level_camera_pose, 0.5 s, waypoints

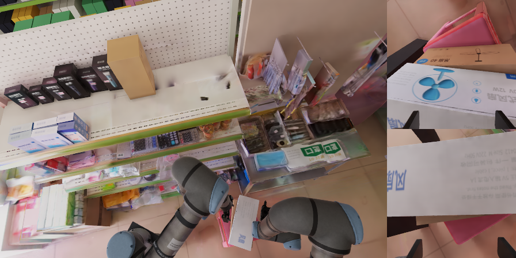R 283 1440 76, -34 94 -10, 30 21 93, 88. L 101 1441 133, 28 91 -30, 30 21 93, 88. Camera 868, -8 89 44, 100 9 0
R571860269466594490530521593088 L525860283528591470530521593088

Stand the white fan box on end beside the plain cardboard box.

R569870268466594490530521593088 L527871281529591472529520594088
